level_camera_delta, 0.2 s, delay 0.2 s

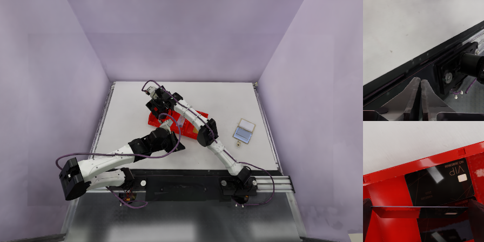R -153 871 617, -56 72 41, 59 0 80, 84. L 7 791 321, 72 55 42, 65 -74 -14, 0. Camera 969, 0 86 52, 100 0 0

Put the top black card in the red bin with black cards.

R506535504497498497504 L500500500500500500500
